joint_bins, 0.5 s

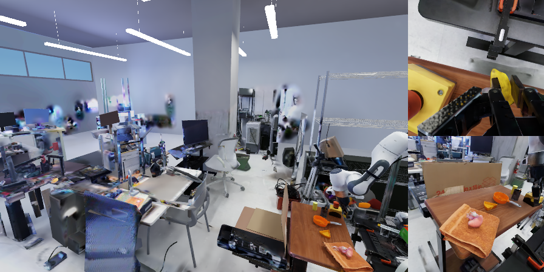R joints 1 17 -10 -134 -10 134 -18, 420 -99 70, -32 -12 -94, -29 96 -2, 19. Camera 747 1379 888, 46 -86 -22, -88 -47 0

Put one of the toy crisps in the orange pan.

131 150 129 173 159 100 178 1
